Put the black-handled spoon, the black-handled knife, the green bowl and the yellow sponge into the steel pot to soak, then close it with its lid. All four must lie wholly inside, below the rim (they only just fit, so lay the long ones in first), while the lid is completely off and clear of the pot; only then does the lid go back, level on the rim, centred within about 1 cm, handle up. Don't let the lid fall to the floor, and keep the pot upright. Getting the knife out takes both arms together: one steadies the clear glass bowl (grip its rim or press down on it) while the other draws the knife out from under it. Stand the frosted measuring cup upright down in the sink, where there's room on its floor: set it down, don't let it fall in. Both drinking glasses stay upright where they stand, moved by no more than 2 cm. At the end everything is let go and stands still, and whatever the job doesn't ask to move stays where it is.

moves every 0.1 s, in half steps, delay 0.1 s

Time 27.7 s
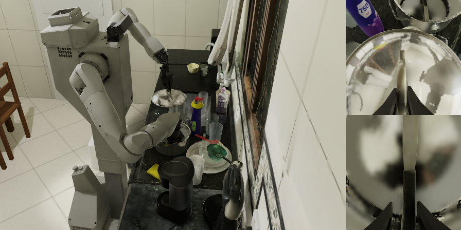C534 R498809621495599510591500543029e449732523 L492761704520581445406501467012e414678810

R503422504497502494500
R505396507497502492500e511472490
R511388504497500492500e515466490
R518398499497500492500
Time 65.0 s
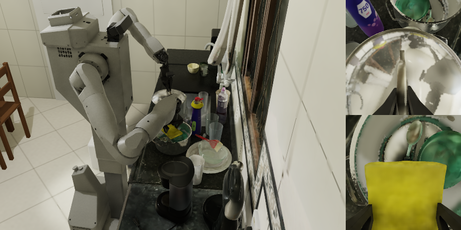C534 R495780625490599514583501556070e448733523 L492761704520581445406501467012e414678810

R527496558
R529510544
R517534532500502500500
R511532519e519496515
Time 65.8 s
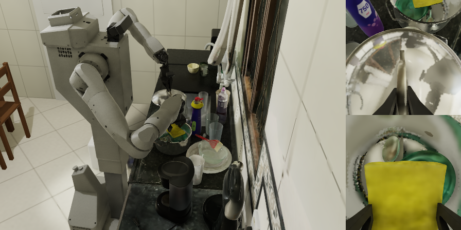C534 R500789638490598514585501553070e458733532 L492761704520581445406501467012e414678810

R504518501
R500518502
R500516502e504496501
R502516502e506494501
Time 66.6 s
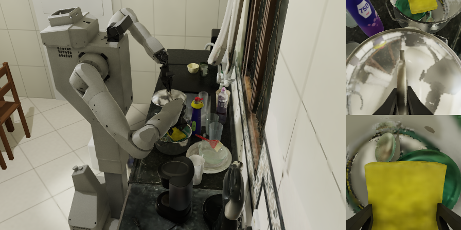C534 R501796638490599514585501553070e458734534 L492761704520581445406501467012e414678810

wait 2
R502504500
R502510500
R500510500
R498510502
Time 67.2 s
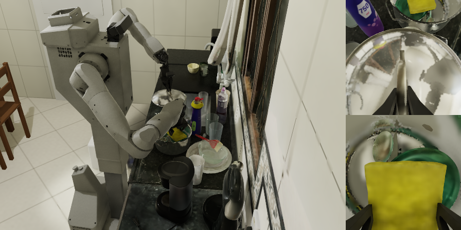C534 R502796638491599514585500553070e458735534 L492761704520581445406501467012e414678810

R498512502
R498514500
R496516501
R496518501
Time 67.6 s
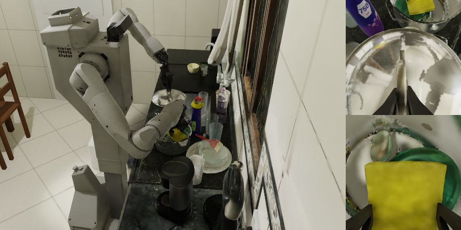C534 R502798638491598515585500553070e458735534 L492761704520581445406501467012e414678810

R496518501
R496518499
R496518501
R496516501
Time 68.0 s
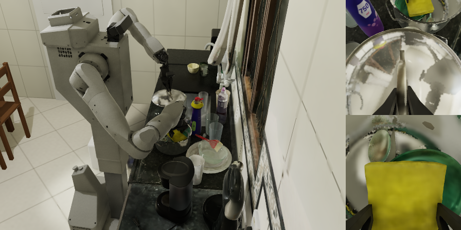C534 R502800638491598515585500553070e458736534 L492761704520581445406501467012e414678810

R500500500
R500500500
hold
hold
R498502498500500500520
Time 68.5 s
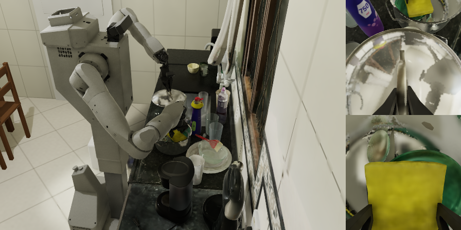C534 R503800639491598515585500553070e458736535 L492761704520581445406501467012e414678810

R498502498500500500520
R500502498500500500513
hold
hold
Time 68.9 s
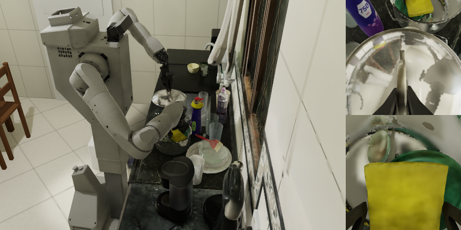C534 R502800639491598515585500553089e458736534 L492761704520581445406501467012e414678810

hold
R500492500
R500482500
R500450500
R500424500
R501402492502502498500
R499400480503504495500
R477432457507508495500
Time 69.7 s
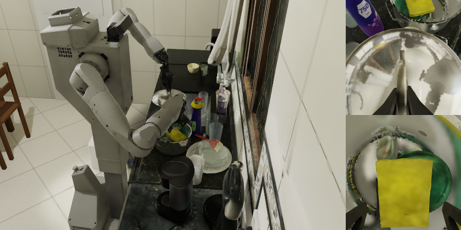C534 R502787638491598516585499553089e459732532 L492761704520581445406501467012e414678810

R464462441509510495500
R460484435508512499500
R453496432506512501500
R456494436510512496500
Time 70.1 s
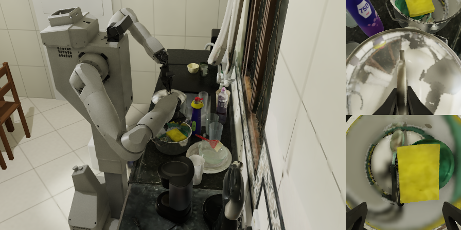C534 R496778629496598521588493547089e449727520 L492761704520581445406501467012e414678810

R453490434509512495500
R466498449506508499500
R466498449506508499500
R464492449510510496500
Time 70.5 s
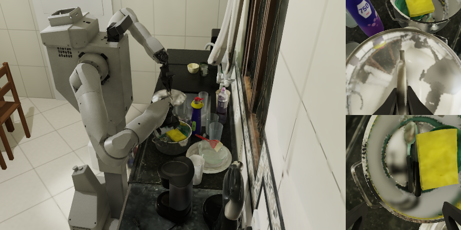C534 R490777618501596527591488540089e433724509 L492761704520581445406501467012e414678810

R453492432510512496500
R461500445504510499500
R464498449506508499500
R464492453510508496500
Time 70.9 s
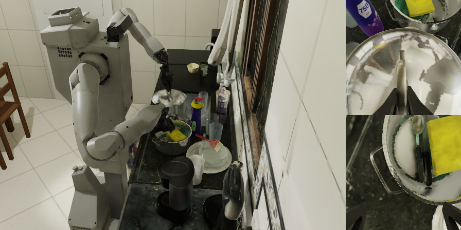C534 R483776608505594532593483534089e419718501 L492761704520581445406501467012e414678810

R471492458506508497500
R468500448502510500500
R478496473504506499500
R481496481
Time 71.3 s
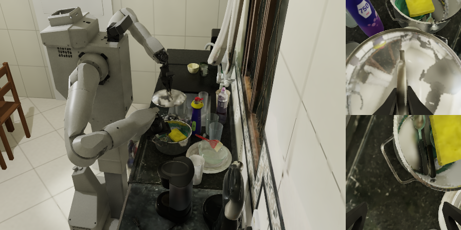C534 R479775601510593536594479528089e407712496 L492761704520581445406501467012e414678810

R479494469504504497500
R482494474506504497500
R469496454504508499500
R478496465504506499500
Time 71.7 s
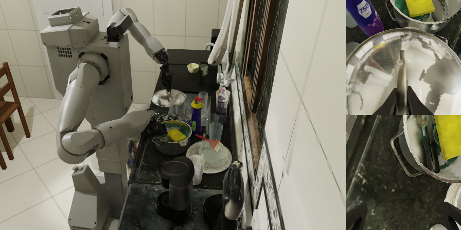C534 R475774596513591539594476525089e399705494 L492761704520581445406501467012e414678810

R470494462506506499500
R479496469504506499500
R482496478
R479496469504506497500
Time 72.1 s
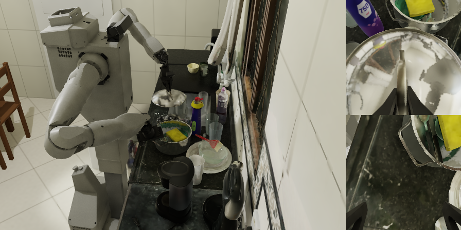C534 R471773590515590541594474521089e389697492 L492761704520581445406501467012e414678810

R480494477506506497500
R467496455504508499500
R477496467502506500500
R470494460506506499500
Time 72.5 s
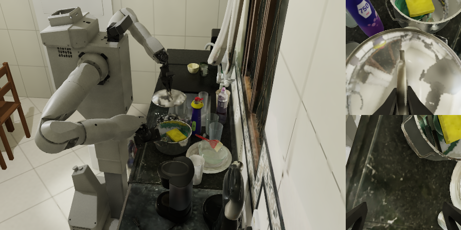C534 R468772584519588544594471516089e382690491 L492761704520581445406501467012e414678810

R479496469504506499500
R482498476
R479494469504506499500
R470492462508508497500
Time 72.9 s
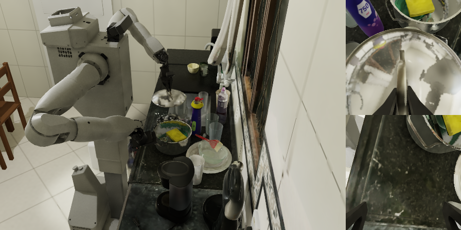C534 R465771579522586546594470513089e375681492 L492761704520581445406501467012e414678810

R463494447506510499500e452418514
R471496454504508499500e463430512
R477496469506506499500e475446510
R473502472502506502500
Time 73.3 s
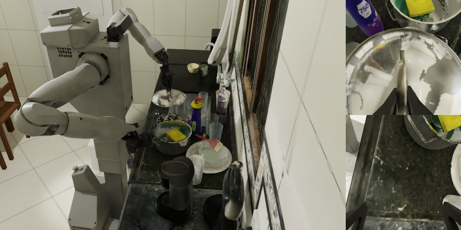C534 R460770573526583549594466507089e368671494 L492761704520581445406501467012e414678810

R482500476
R489496483502504500500
R491498483
R491498483502504500500
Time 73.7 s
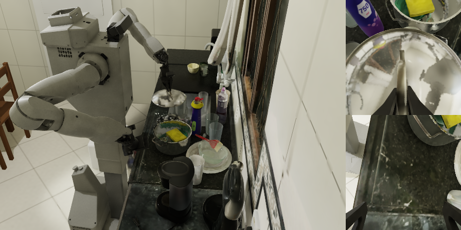C534 R457770569527583550594466505089e364665495 L492761704520581445406501467012e414678810

R491498483
R492498485502504500500
R495498491
R497500494
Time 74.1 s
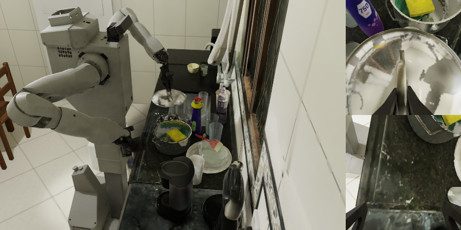C534 R455769567528582550594466503089e362662496 L492761704520581445406501467012e414678810

hold
hold
L497500478
L496500458
L492500433
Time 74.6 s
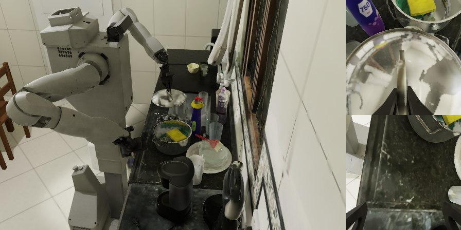C534 R455769566529582550594466502089e362662497 L493761703521582446406502466012e416679810

L489500417
L489500415
L489502417
L489502417
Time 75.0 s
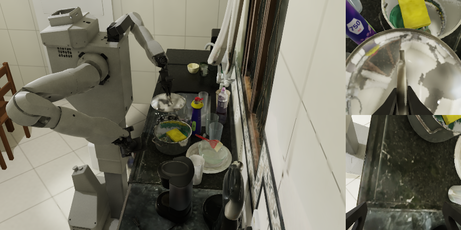C534 R455769566529582550594466502089e362662497 L492761689521581446406502466012e427687808

L487502415
L488500439
L493500440
L498502436
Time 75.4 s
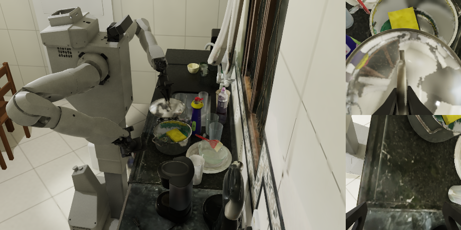C534 R455769566529582550594466502089e362662497 L490762675520581445406501466012e442696804

L502500421
L496496436496504501490
L503500441
L513504439
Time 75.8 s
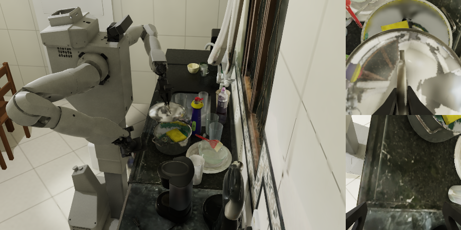C534 R455769566529582550594466502089e362662497 L490762663520581445406501467012e454704797

L516504421
L504500437
L503502441
L511508440
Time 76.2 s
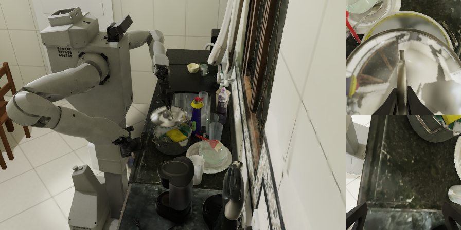C534 R455769566529582550594466502089e362662497 L493762652520581445406501467012e466711788

L519508424
L512516421e572520432
L508524436e562504442
L511522452
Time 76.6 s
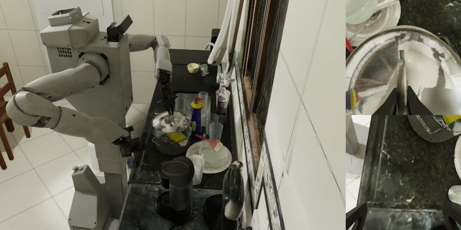C534 R455769566529582550594466502089e362662497 L496765640520581445406500467012e475717778

L515518467
L511522480
L502528488e514498486
L496524490e513494490
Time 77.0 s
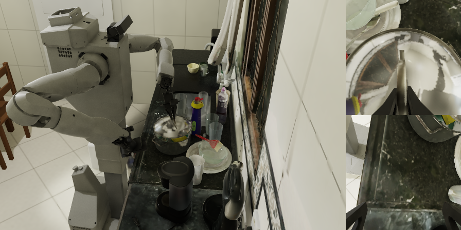C534 R455769566529582550594466502089e362662497 L499769635521581445406501466012e481718773

L499516494
L509506495
L506512497
L500518498
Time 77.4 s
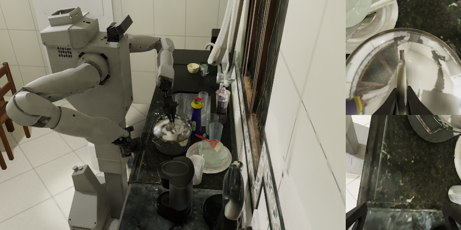C534 R455769566529582550594466502089e362662497 L498773634520581445406501466012e482717772

L498518498
L496516499
L496512501
L498506500
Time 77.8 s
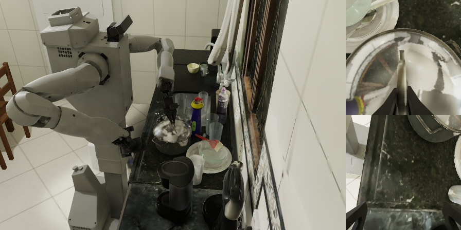C534 R455769566529582550594466502089e362662497 L499775634521581445406501466012e482718771

L498504498
L498506500
L496506501
L496506501
L498504500
L498504500
L498504500
L498502500500500502524
L498502500500500502524
L498502500500500500521
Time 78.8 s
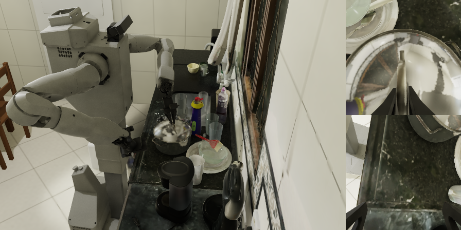C534 R455769566529582550594466502089e362662497 L498775633520580444406501467023e482718771

L500500500500500500505
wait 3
L499490506
L496482511
L497466517502502500500
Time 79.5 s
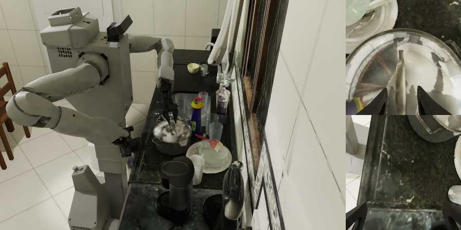C534 R455769566529582550594466502089e362662497 L498775634520580444406500467035e482718772

L499448518502504500500
L514452488504514497500
L526466458507522495500
L532484432509526495500
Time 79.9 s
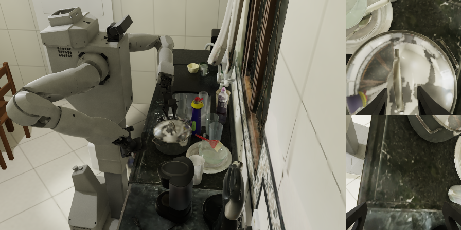C534 R455769566529582550594466502089e362662497 L497768634515582445404500473035e484714772

L530490420509526495500
L527498427509524495500e570464418
L527498429508524497500e566456417
L531494426507526495500
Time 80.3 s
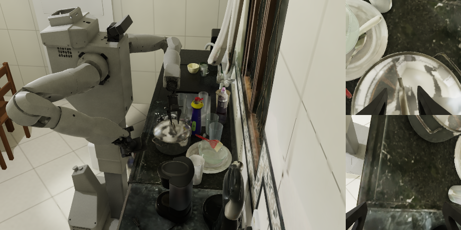C534 R455769566529582550594466502089e362662497 L501768621507586449400502491035e496710757

L539488427507522493500
L531492426509524495500
L527498429510524496500
L530498431509524493500
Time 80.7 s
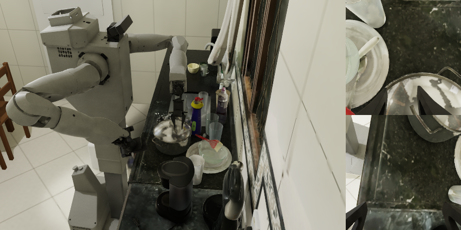C534 R455769566529582550594466502089e362662497 L507767608500588453400504508035e506702741

L531492426507524495500
L531494424507524495500
L531496428507522495500e520476410
L527496427507524495500e514484411
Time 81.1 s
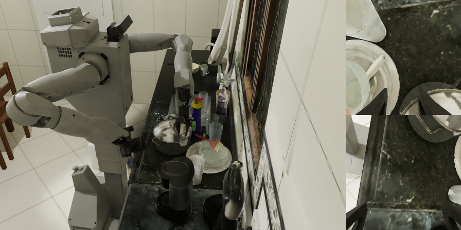C534 R455769566529582550594466502089e362662497 L512767595494591459403505525035e513694723

L527500427508524497500
L526502431510522496500
L522498436507520495500e502500419
L519498442503516495500e498522438
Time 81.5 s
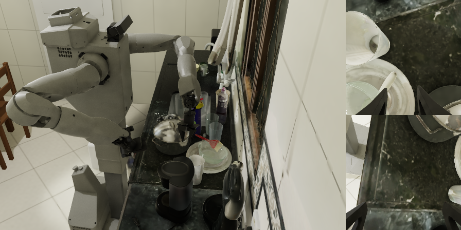C534 R455769566529582550594466502089e362662497 L517768583490594466409504541035e515690706

L511510454502512498500
L504524475506510501500
L509512478504508499500e493528471
L507498483e494538487
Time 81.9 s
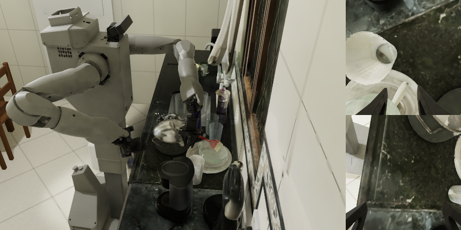C534 R455769566529582550594466502089e362662497 L519769575488595470413505549035e515692697

L501502484
L497522496502502502500
L501520494
L502512490502502498500e492536489
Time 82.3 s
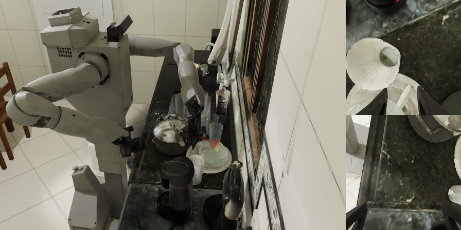C534 R455769566529582550594466502089e362662497 L520769572488594469413505550035e514697695

L502510488502502500500e490544489
L498514490
L496516499
L500506500
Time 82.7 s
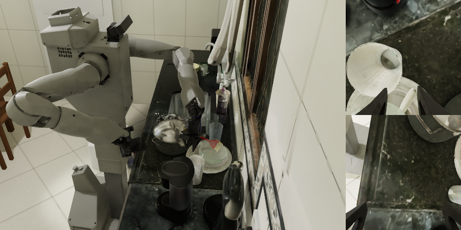C534 R455769566529582550594466502089e362662497 L520772570487595470414505551035e513702692

hold
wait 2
L501508496
L501518492
L498534486
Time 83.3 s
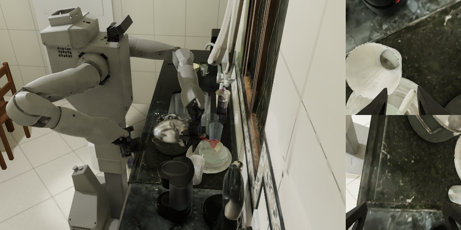C534 R455769566529582550594466502089e362662497 L521772570488595470414505551035e512704692

L494544485e485550482
L492540487e484554486
L486534490500500502496
L489528492
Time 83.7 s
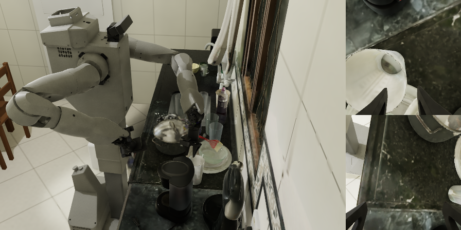C534 R455769566529582550594466502089e362662497 L520779567488595471414505551035e510710689

L496520490
L499516492e489532494
L497514494e488536498
L491520497
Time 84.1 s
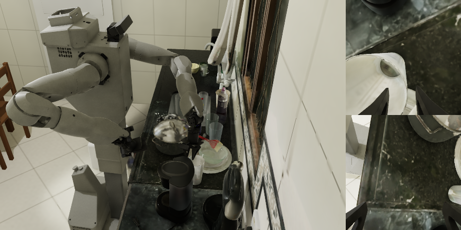C534 R455769566529582550594466502089e362662497 L520782566489595471415506552031e509713687

L492524499
L497518496
L497512496
L498506498e492518499
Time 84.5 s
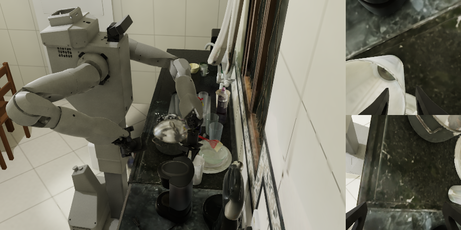C534 R455769566529582550594466502089e362662497 L520785565488595471414505551031e507717687

L498504500e494516501
L496504499
L496504501
hold
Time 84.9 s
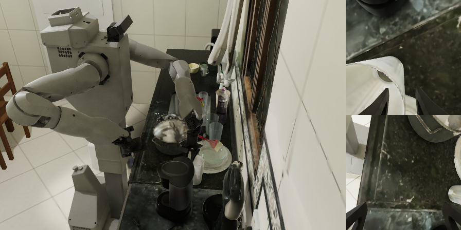C534 R455769566529582550594466502089e362662497 L519786565488595471414505552031e507719687

hold
hold
L500500500500500500494
L500500500500500500494
L500500500500500500488
